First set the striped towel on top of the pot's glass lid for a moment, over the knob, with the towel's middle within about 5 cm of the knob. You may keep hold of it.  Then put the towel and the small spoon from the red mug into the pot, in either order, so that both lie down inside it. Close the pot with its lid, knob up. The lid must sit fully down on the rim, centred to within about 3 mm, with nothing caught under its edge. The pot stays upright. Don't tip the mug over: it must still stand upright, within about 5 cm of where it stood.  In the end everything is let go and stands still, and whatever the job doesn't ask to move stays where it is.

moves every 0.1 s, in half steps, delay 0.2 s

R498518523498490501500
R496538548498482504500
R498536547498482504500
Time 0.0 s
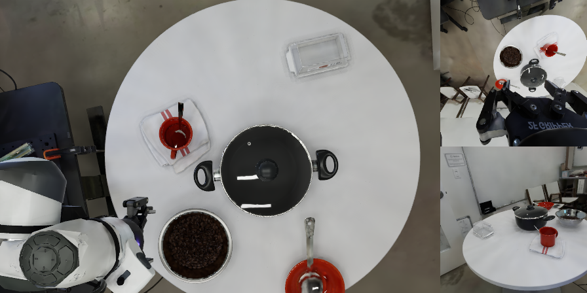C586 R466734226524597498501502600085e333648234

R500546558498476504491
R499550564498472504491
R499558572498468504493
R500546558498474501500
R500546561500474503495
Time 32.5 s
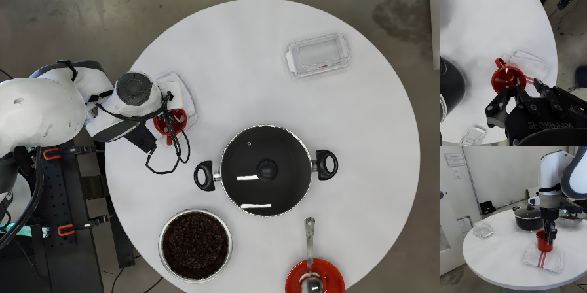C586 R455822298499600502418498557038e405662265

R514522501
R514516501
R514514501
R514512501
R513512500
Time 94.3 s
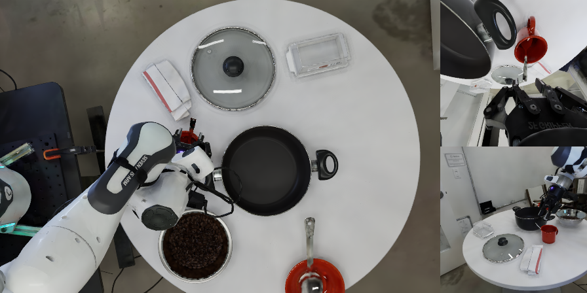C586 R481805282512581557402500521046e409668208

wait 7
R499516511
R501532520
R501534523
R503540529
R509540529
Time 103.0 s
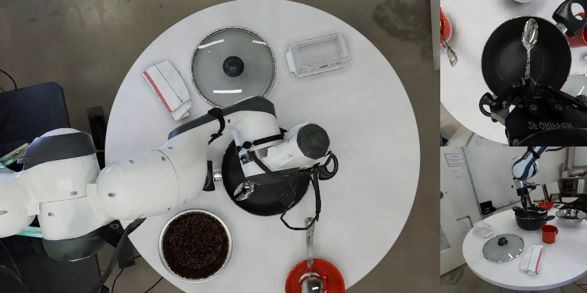C586 R535817264489599492427498569014e437698245

R523576520500496494490
R523568520500496494490
R521562521499496493490
R520556520499496493490
R520550520498496494490
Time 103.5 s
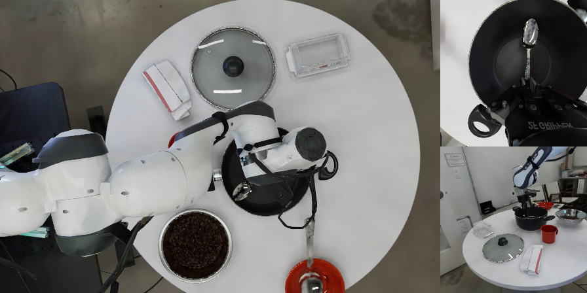C586 R536827263489599492428497569014e439706246

R518544521499496496490
R518542521499496496490
R517542520499496496490
R516542518499496496490
R513536518499496496490
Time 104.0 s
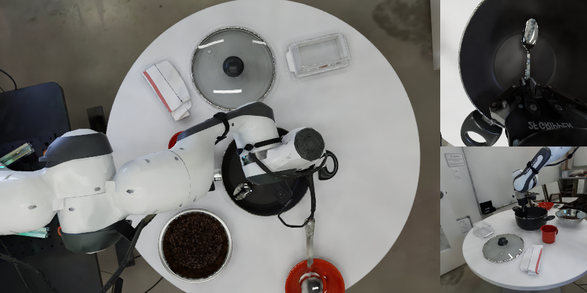C586 R536832264489599492428497569014e440710246

R513532518499496496490
R513526518499496496490
R513522518499496493490
R513520518500494494490
R511520519499494496490
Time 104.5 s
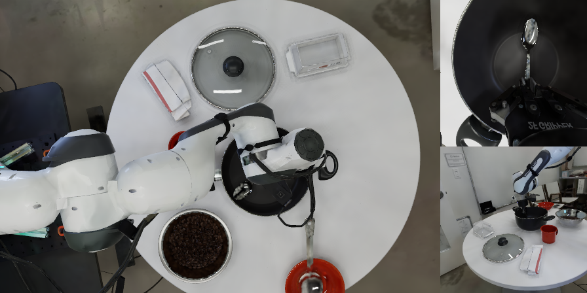C586 R537834264489599492428498569014e440713247

R509520516499496496490
R508516512
R505510506
R503502500
R503498497
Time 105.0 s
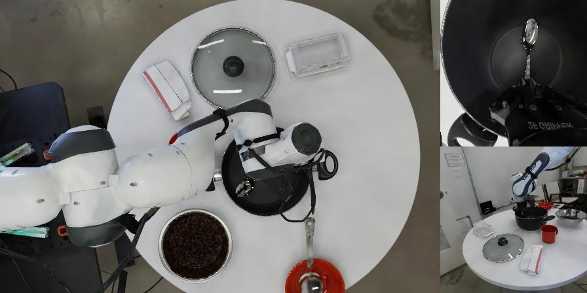C586 R538837266492599491426500568014e440714249

R500494497
R497496500
R496498501
R494498502
R494498502
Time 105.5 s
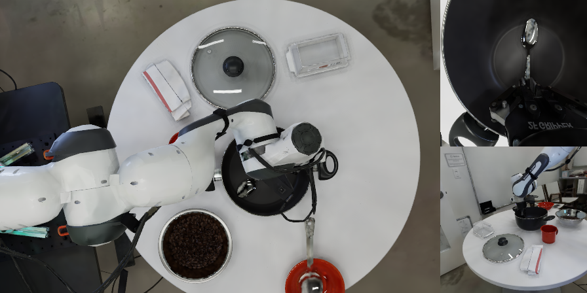C586 R539837266492599491427501568014e440715249

R494498502
R496498501
R496498501
R496498501
R496498501
R496498501
R496498501
R496498501501498502521
R496498501501498502521
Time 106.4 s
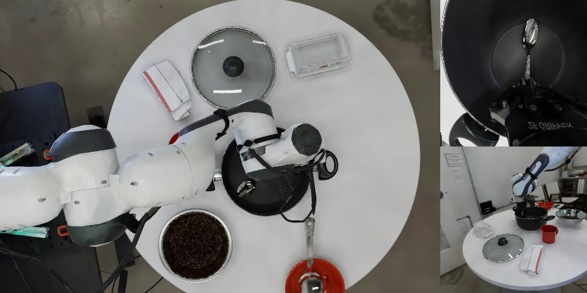C586 R539837266492599491427500568014e440715249

R494500500500498503521
R496500498500500503513
hold
hold
hold
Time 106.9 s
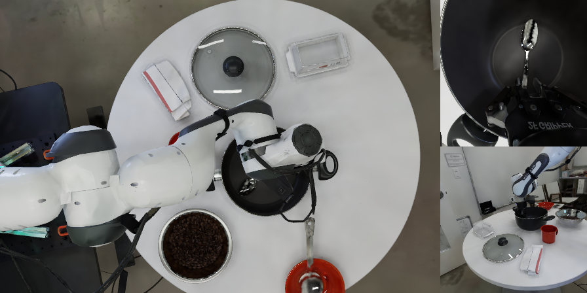C586 R538837266491599492427499568035e440715249

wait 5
R503466500
R501434502
R500392500
R494362500
R487346498500502500500
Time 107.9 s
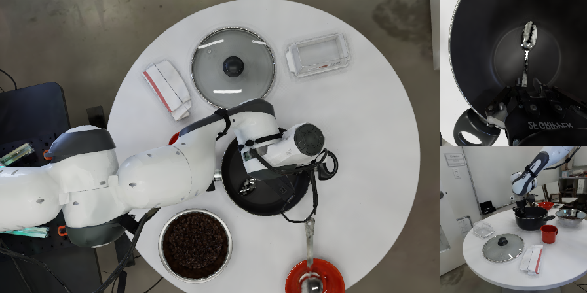C586 R540828266492599492427499568035e439709248

R480340496502504499500
R460352508502506499506
R439364521502510499506
R416410538500510500507
R401450548500512500500
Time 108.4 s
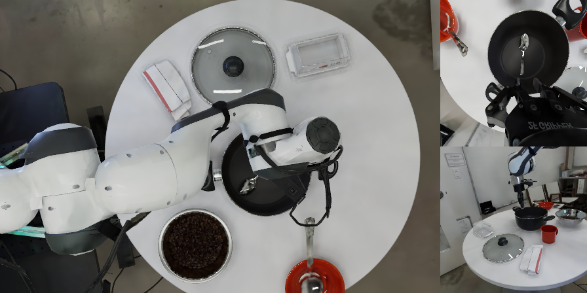C586 R539800269493600494428499569042e434693248

R394482551499512498500
R421500537497510497500
R423508537498510494500
R426506540499510493500
R420506548499510493500
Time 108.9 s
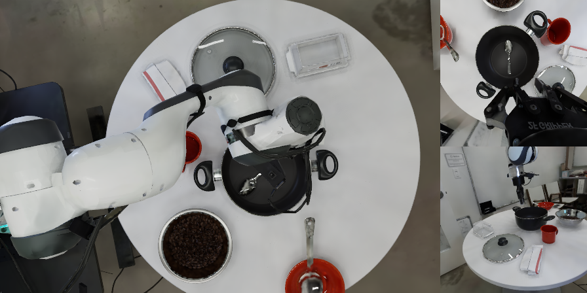C586 R525795278491599495430497572044e427680249

R436500536499508493500
R433498539499510493505
R431496543501510492505
R422498551501510492500
R439498539501510492500
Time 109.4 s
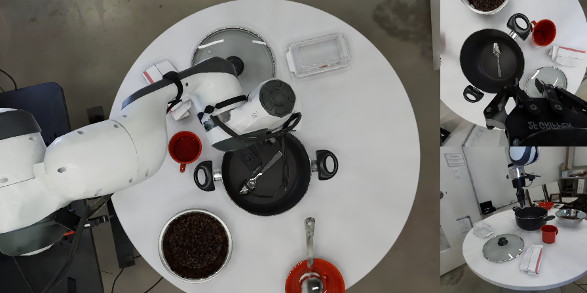C586 R515796286491600495432497573049e422674251

R435498540501510492500
R433498542501510492500
R424500550501510492500
R440498538501510492500
R439496542501510492505
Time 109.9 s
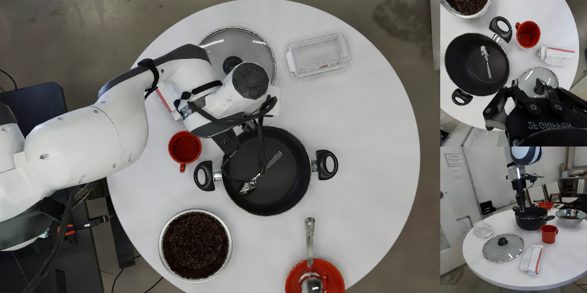C586 R502797296492600496434498575049e416668254

R436496545501510492505
R428498551501510492500
R442498540502510493500
R439496542503510492500
R437496543503510492500
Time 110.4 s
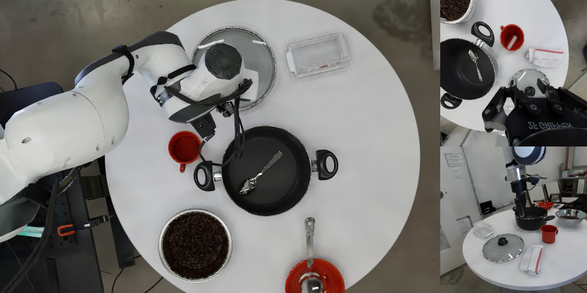C586 R490797305493600496436498577054e411664256

R428496551502510490500
R443496541501510492500
R440496544501510492505
R438494545502510490505
R431496551503510492500
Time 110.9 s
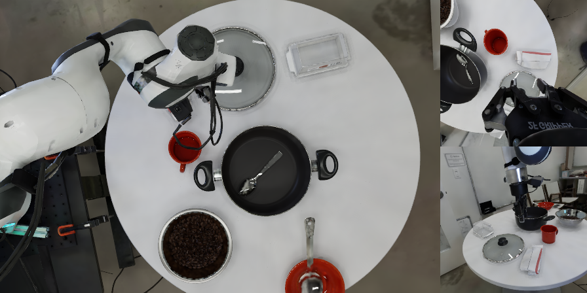C586 R480797313493600497439499579055e407662259

R444496540503508492500
R441498542503508492500
R441502545503510492500
R432506553503512492500
R446504541503510492500
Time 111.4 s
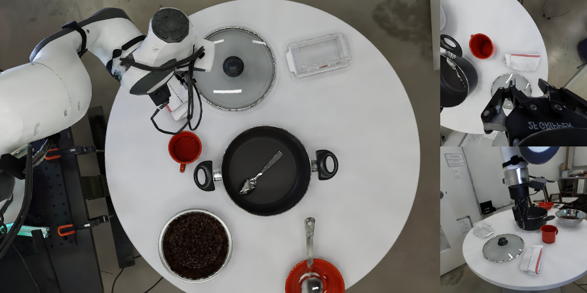C586 R469798321495600497441499581059e403660261

R449520539503510492506
R455536536503510492506
R456550535502510490500
R468546527502508490500
R483552520502508490500
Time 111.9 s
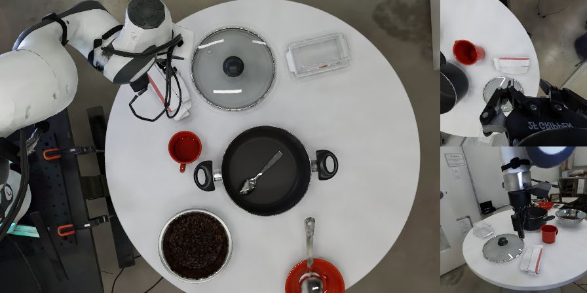C586 R458802329495600499444498583066e402660265

R499554511502508490500
R507554505502506490500
R508550506502506493500
R507544508502504493500
R507536508502504493500
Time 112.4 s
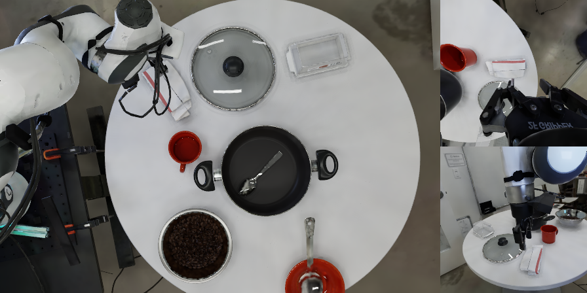C586 R455810331496600499447499585066e403662268

R509530511501504492500
R509528511501504492500
R510528512501504492500
R510528512503502492500
R512522511503502492500
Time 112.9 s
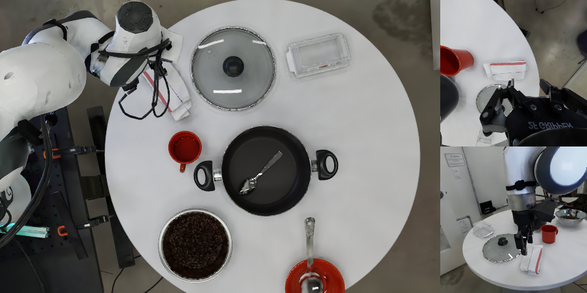C586 R454815331496600499448499585066e406665270

R512518511502502493500
R512512508501502492500
R512508511501502492500
R512508511501502492500
R512508511502502493500
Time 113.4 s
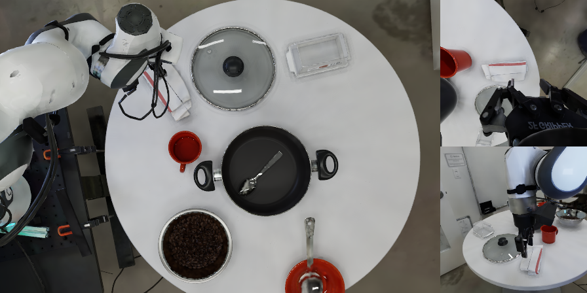C586 R454817331497600500448499586066e406666271

R509508508
R508506506
R505504503
R504502502
hold
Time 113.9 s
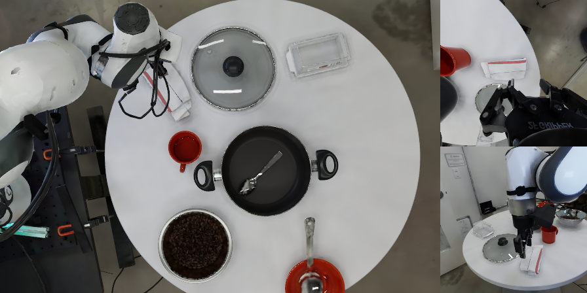C586 R455817332500600501449499586066e407667272

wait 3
R495522497
R492544497
R488570495
R485582495
R486582496
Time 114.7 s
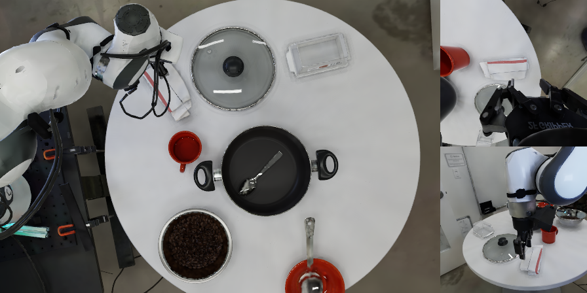C586 R455821332500600501449500586066e408669274

R493556501
R497546503
R500534503
R501532502
R500530500
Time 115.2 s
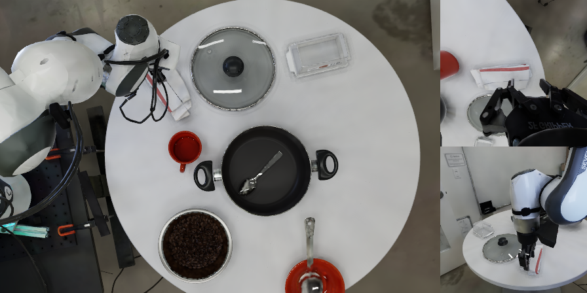C586 R452833331500600501449499586066e412676278

R498528501
R498524501
R498522501
R498520501
R497520500
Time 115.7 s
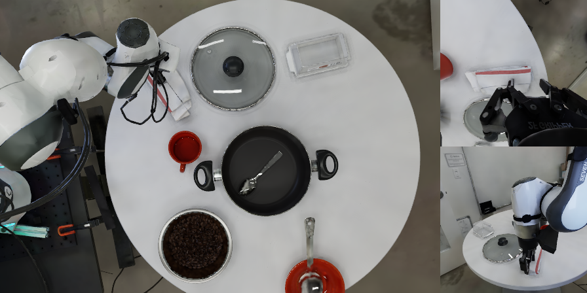C586 R452838331500600501449499586066e413679280

R500514500
R499512498
R499510498500502500460
R499510498500502500460
R497510500500502500460
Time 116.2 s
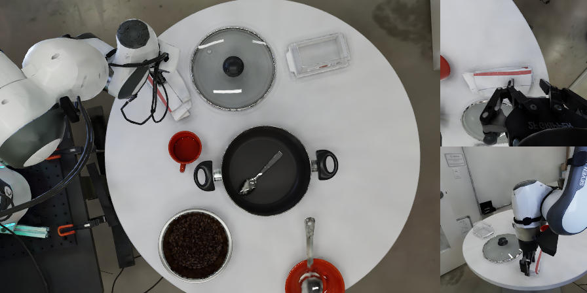C586 R452839331500600501449499586063e413680281

R493510501500500500460
R489512499498500501460
R489514494498500501464
R490518488498500504472
R488524484497500505480
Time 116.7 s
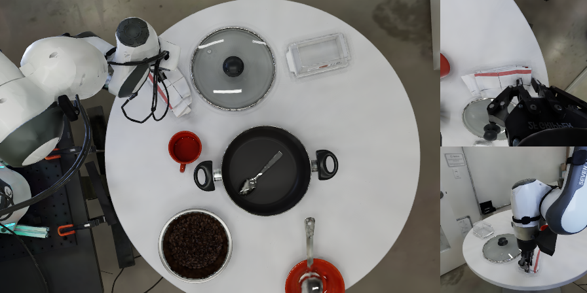C586 R453837333502600502449499586020e413680281

R489526481497502505484
R486526480497502505485
R486528480497502505485
R486528480497500505486
R486528480497500505490
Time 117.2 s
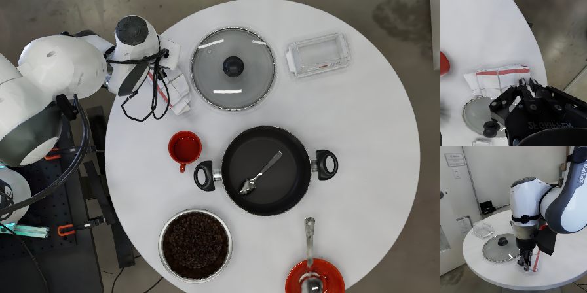C586 R453837333502600502449499586014e413679281

R487528479497500505490
R487528479497502505490
R486528478497502505490
R488528476497502505490
R490524479497502505490
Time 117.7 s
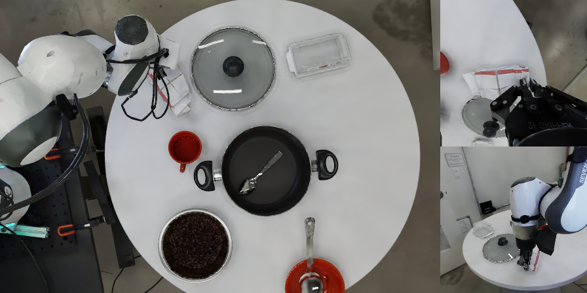C586 R453837333502600502449499586011e413679281

R491520484498502504490
R493516485
R494514487
R494514487
R494514487
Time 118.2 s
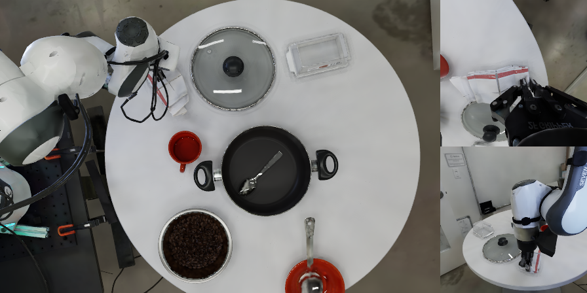C586 R452839332501600501449500586010e413680281

R494512490
R494512490
R494512490
R494512490
R494512490
R494512490
R494512490
R494512490
R494512490
R498480483
R503450476
R510408468
R511368461
R511336461
R501358470
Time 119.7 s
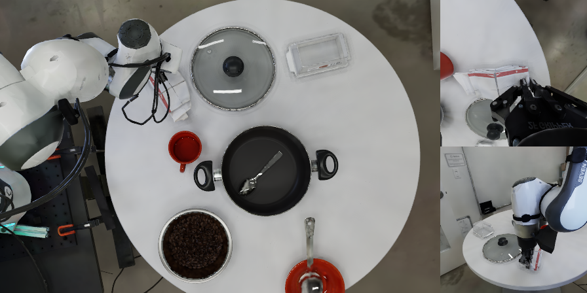C586 R455834330501600501451499587010e412676278

R494352468
R490350467
R491340465498496504490
R497328460
R493362467
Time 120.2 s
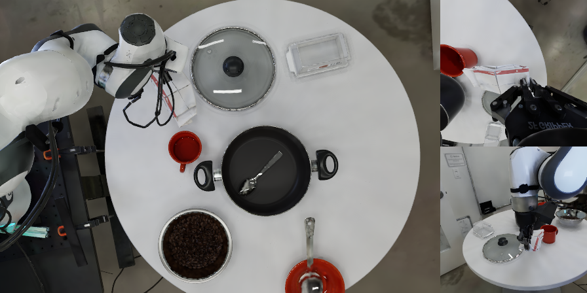C586 R459812326501600501451500587010e405664267

R490362467
R490362464
R496350461
R511342451
R521340445
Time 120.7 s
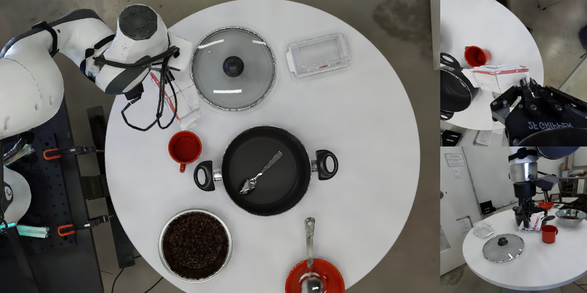C586 R463791321500600500451500587010e394654259

R539352432
R555368423501494502490
R563402423503494503490
R562430428503494503490
R559450436504494505490
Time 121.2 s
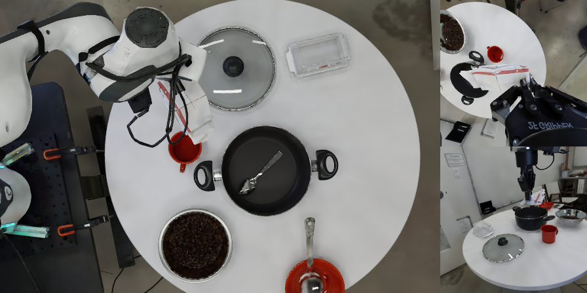C586 R475767306502600499451502587010e384648251

R537464460504494505491
R541472465504496505491
R545478464504496505491
R557480456504494505491
R548480464504494505491
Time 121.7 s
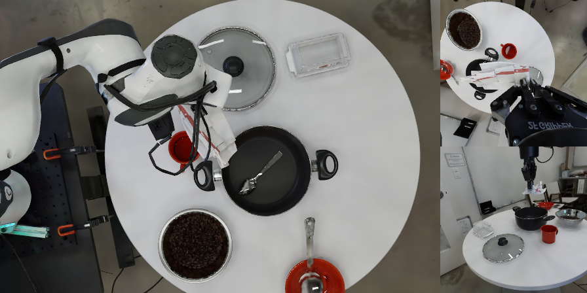C586 R484764296502600499451502587010e386648249

R552480463504494505491
R556480460504494505491
R562478455504494505491
R551478464504494505491
R555478463504494505491
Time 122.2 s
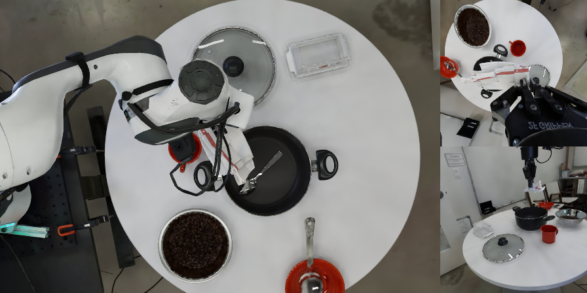C586 R496764284501600499451502587010e392651248

R557478462505494503491
R566478457504494502491
R551478467504494502491
R555478466504494505491
R558478463504494505491
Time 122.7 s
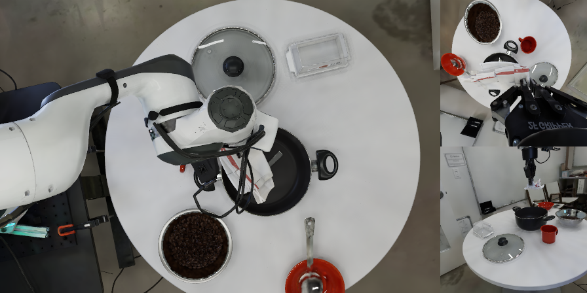C586 R506763275502600499451502587010e398653247

R567476455505494503491
R555478466505494503491
R558480463505494503491
R561478464505494503491
R568476460505494503491
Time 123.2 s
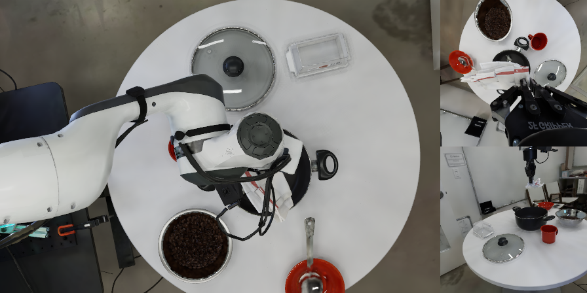C586 R516763265501600498451502587010e405657245

R557476472505494503491
R560488469505494503491
R562500468507494502491
R568508463507494502491
R552504474507494502491
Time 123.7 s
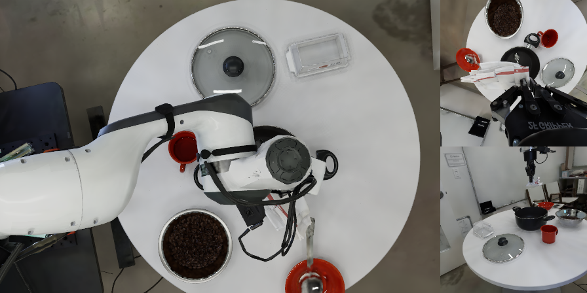C586 R527764256501600498451502587010e412663243

R536524490507494502491
R522544505507494502491
R515562514507494502491
R516548515507494499491
R514552517506496498491
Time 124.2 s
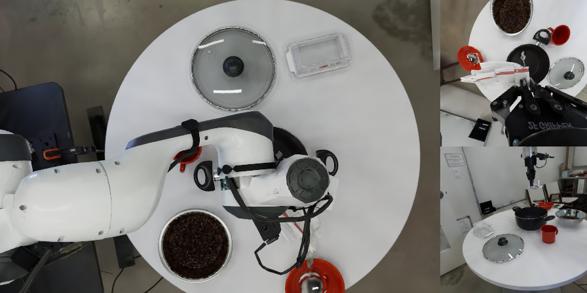C586 R533775250499600498451501587010e420670242

R513556515507496496491
R510564515507496496491
R507548515507496496491
R498550525509496498491
R492552536511496501491
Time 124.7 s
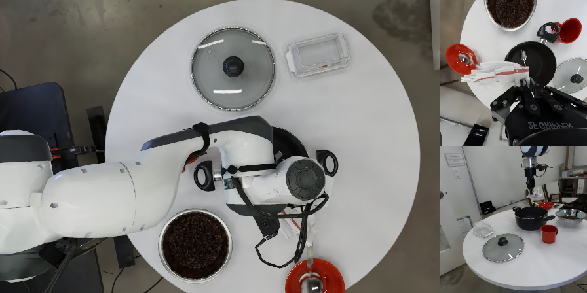C586 R534788250498600498451501587010e424675242

R485556547514496501491
R487540546514496501491
R482540555517496501491
R478540564520496502491
R472544572522496505491
